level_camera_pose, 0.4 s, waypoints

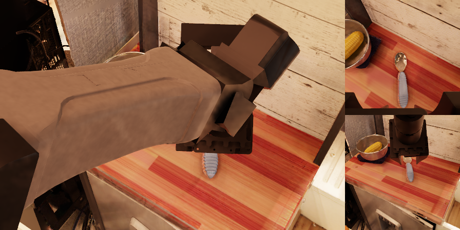R 53 532 331, 3 82 56, 100 0 -5, 43. Camera 608, 0 81 58, 100 0 0
R513633333503582556600500495043

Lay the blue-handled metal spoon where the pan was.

R514632330499584555600501499042
